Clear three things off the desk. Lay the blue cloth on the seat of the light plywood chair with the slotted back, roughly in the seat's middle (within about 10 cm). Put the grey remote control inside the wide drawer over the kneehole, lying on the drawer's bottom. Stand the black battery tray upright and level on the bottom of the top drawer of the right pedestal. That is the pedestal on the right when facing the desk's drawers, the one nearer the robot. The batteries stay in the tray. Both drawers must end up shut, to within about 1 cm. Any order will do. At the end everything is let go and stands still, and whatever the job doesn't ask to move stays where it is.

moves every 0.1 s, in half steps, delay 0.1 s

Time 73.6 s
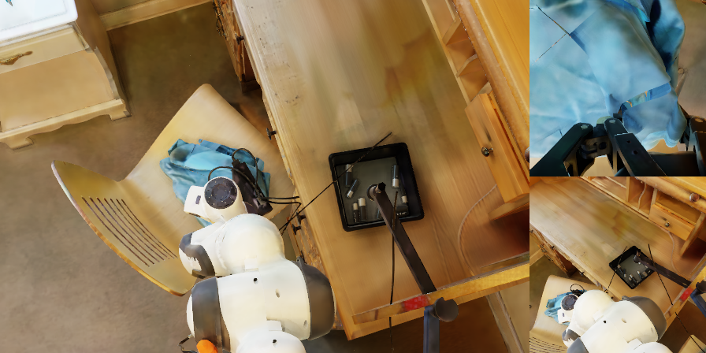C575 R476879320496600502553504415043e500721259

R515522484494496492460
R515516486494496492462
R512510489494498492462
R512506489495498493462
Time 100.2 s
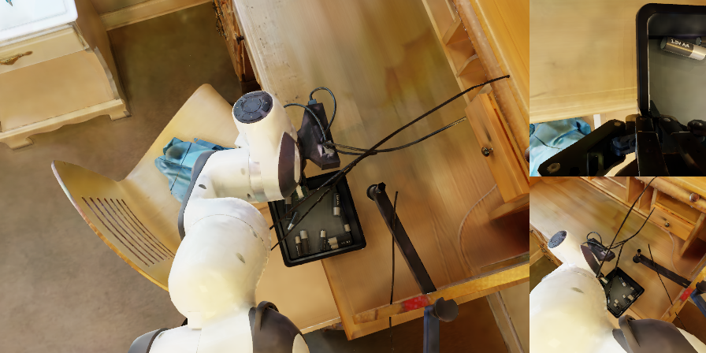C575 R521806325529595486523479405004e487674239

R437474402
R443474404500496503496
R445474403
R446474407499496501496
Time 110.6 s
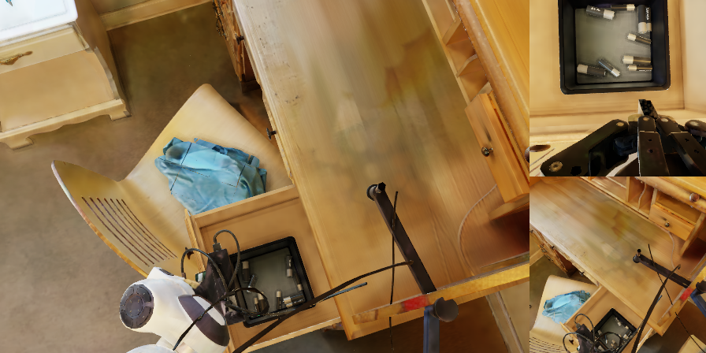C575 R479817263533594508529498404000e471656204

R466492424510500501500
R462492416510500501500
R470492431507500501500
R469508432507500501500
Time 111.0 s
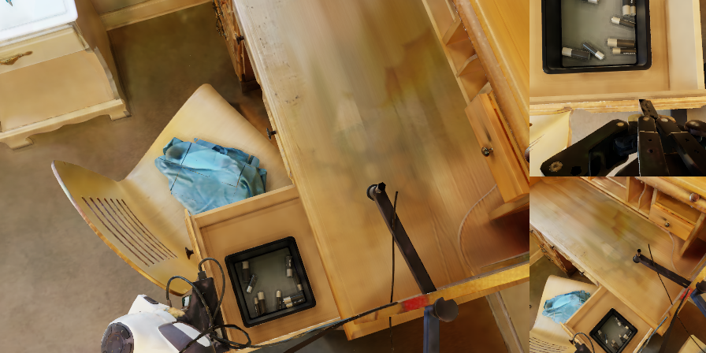C575 R473817252534593513529502404000e469656197

R469522435508500499500
R475528443508500499500
R483552458507498498500
R490574475505498497500
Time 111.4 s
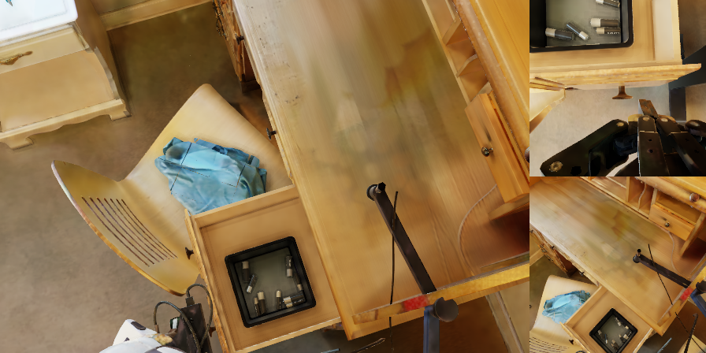C575 R467821243532593515529505405000e464658193

R497588489504500496500
R513598503504500496500
R524604516504502496500
R524580518504502496500
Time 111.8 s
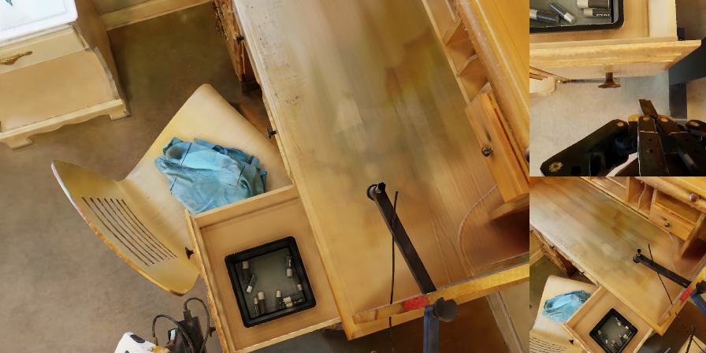C575 R467832240532593516530506405000e454667195

R538560523504502496500
R548540527
R567524530502500494500
R583512533504500490500
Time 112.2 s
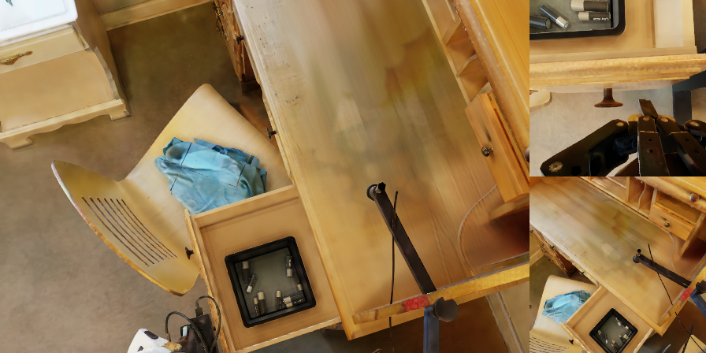C575 R474840243534593516529507404000e446676198

R570504530501498490500
R584498532502496486500
R598496534502496483500
R606496535502496480500
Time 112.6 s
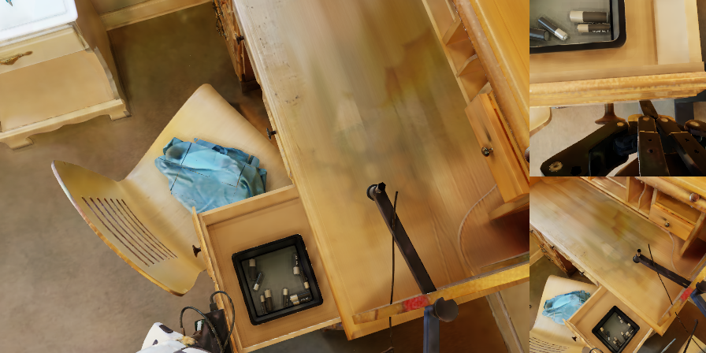C575 R481841246537591517528507404000e444681201

R616494538501498477500
R620494540501498477500
R616494538500496479500
R618494538501496477500
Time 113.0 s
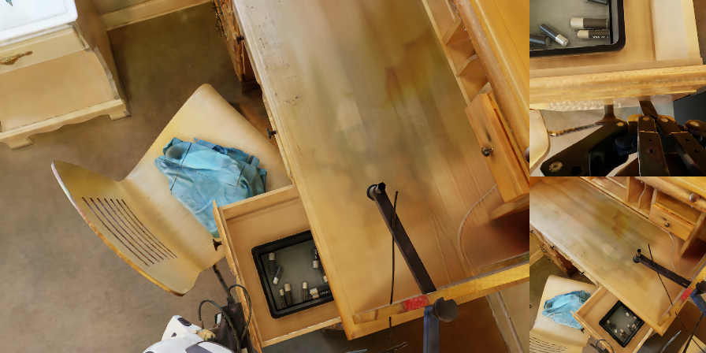C575 R494841250544588518528505404000e441686203

R621494538501496477500
R614494537501496477500
R617494537500496476500
R620494540500496476500
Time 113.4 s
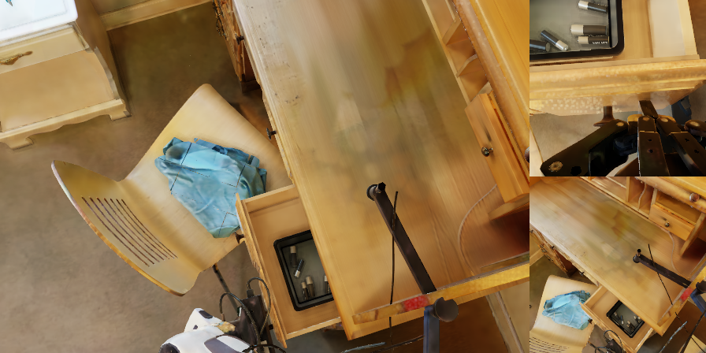C575 R508841254551584519528504404000e439693206

R616492538500496476500
R618492538500496476500
R620492540500496476500
R610492536500496479500
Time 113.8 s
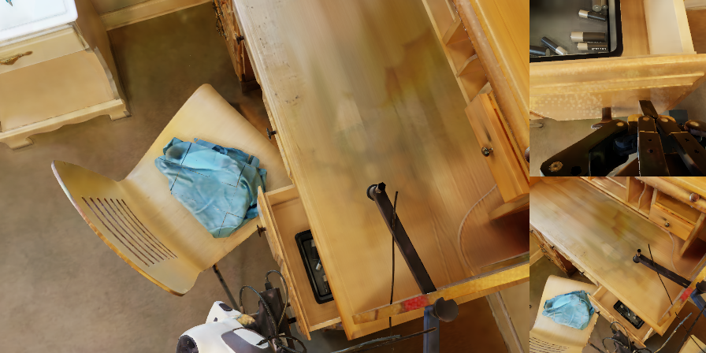C575 R521841258558579519528503404000e438701209

R603492535499496480500
R593492531499496483500
R581490529499496486500
R564490525498496490500
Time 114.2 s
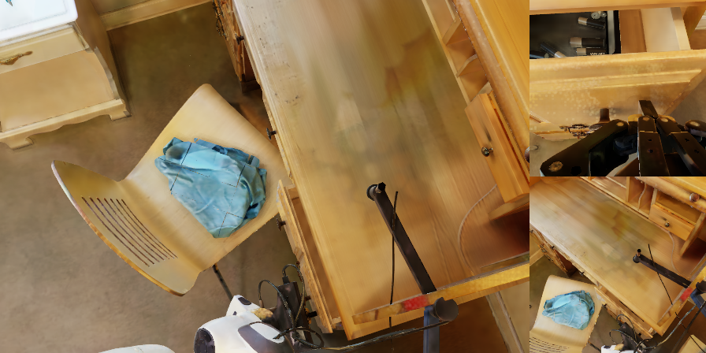C575 R532841261563575520528502404000e437708213

R555490522498496493500
R548490521498496493500
R544490520498496493500
R542490519497496495500
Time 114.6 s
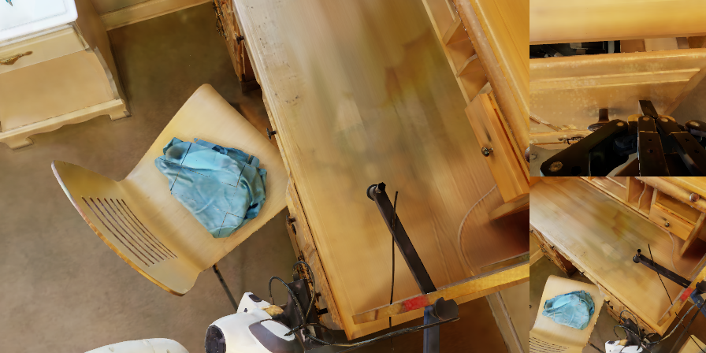C575 R536841262564575520528502404000e438712215

R537490519497496495500
R537490519497496495500
R538488518498498496500
R537488519
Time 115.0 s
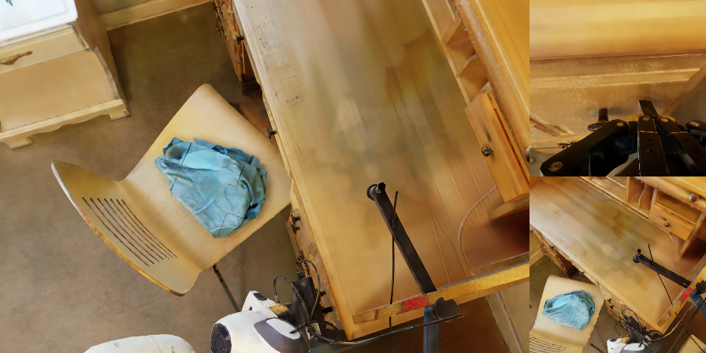C575 R539841263564574520528501404000e438714217

R532488518498496496500
R529488515497496495500
R525488514497496495500
R521488513497496495500
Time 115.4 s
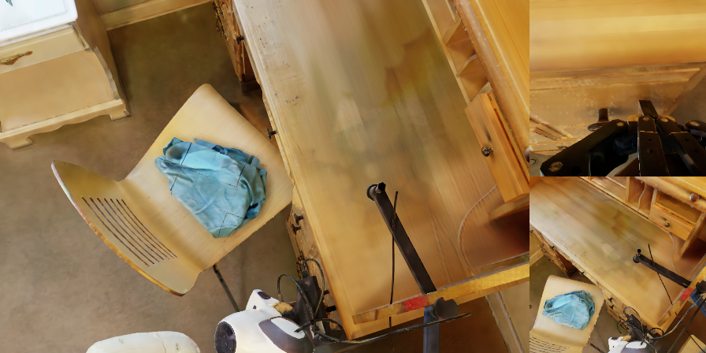C575 R540841263564574520528501404000e439715218

R521488513498496496500
R521488513498496496500
R519488512
R515490510
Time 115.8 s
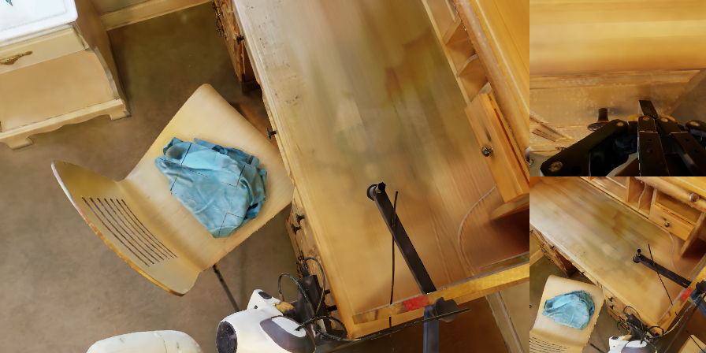C575 R542841264564574520529500404000e439715218

R510494509
R510494509
R498486506
R486476501
R460448497500500500540
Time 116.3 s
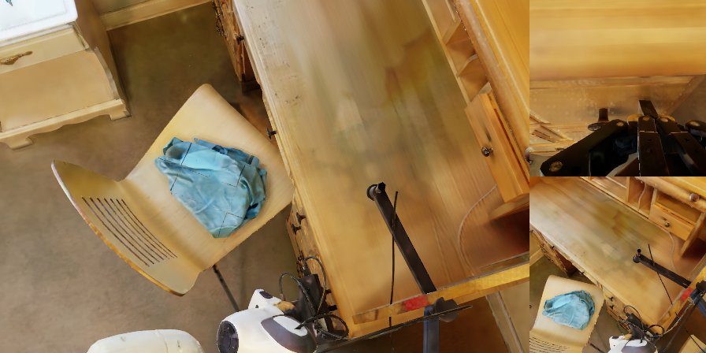C575 R542841264564574520530500405000e439714218

R433422491499500504540
R417388491495502514540
R406366486490504526540
R403358494485506538540
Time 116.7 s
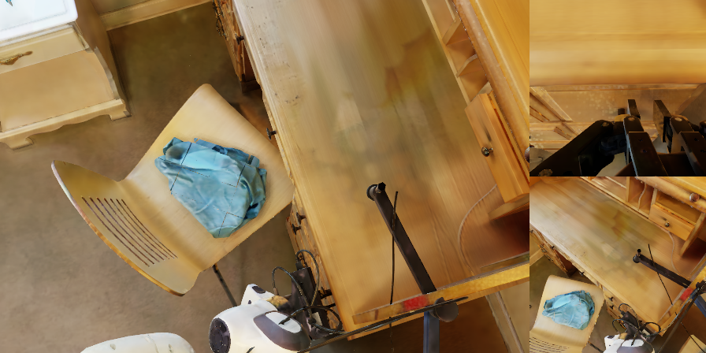C575 R536828269563574524533502406028e442700214

R405362501480508547540
R402384512478508552540
R384406525481508558540
R381444517485506553533
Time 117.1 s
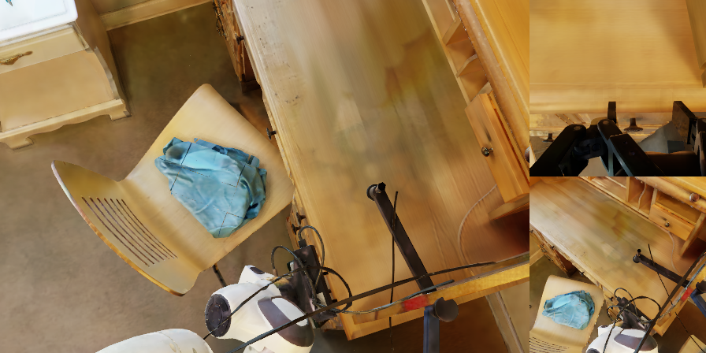C575 R534809274557581516530498405063e459670211

R391470508490502545524
R422486492492500530515
R448496483493500517507
R462502480495498509500
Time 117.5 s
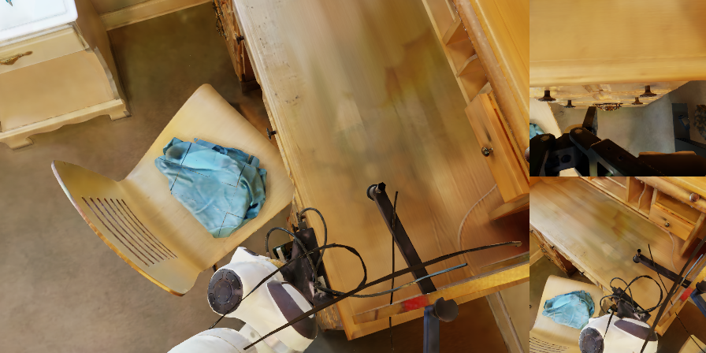C575 R525805277543589514529501404088e478655208

R468504479495498506500
R471504482496498504500
R475502489
R484500494
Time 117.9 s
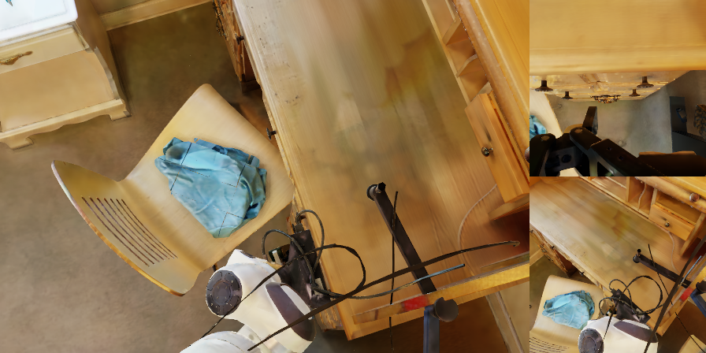C575 R522805275541590513530500405088e481653207

R493500499
hold
hold
hold
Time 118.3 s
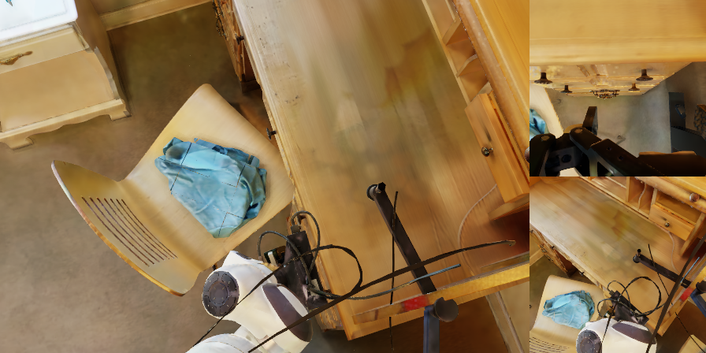C575 R520805275540591512530500405088e482652207

R504500501
R504500501
R504500501
R504500501
R504500501
R504500501
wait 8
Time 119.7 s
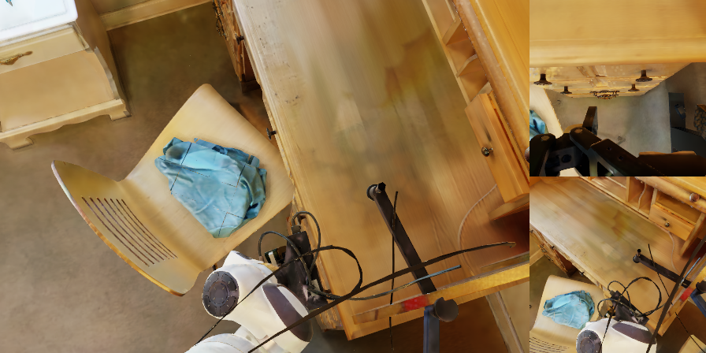C575 R521805275541591512530500404088e482652207

hold
hold
hold
hold
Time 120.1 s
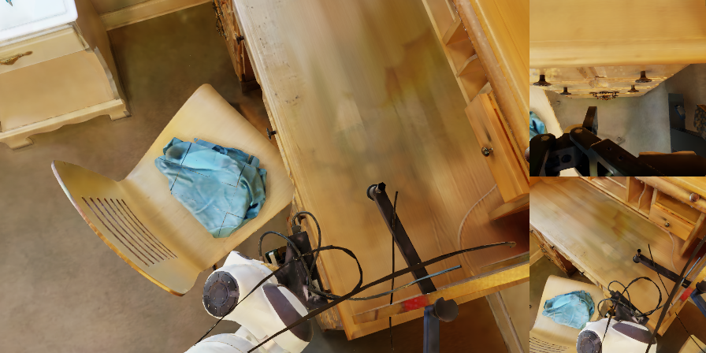C575 R521805275541590512530500404088e482653207

hold
hold
hold
hold
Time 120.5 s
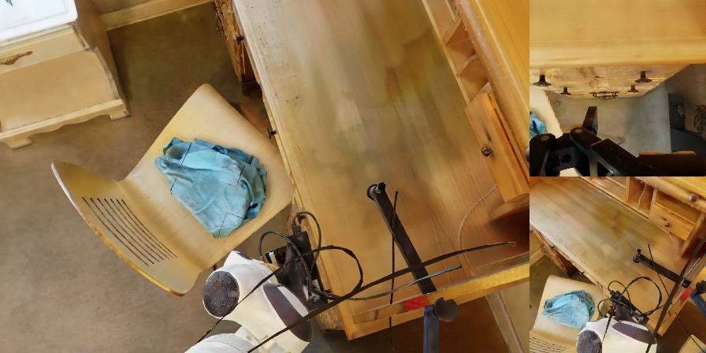C575 R521805275541590512530500404088e482653207

hold
hold
hold
hold
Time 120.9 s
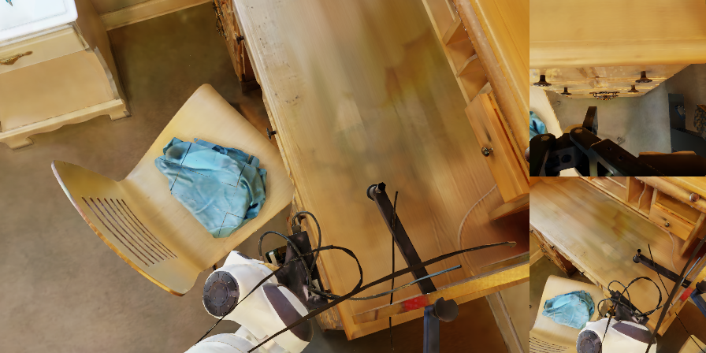C575 R521805275541590512530500404088e482653207

done
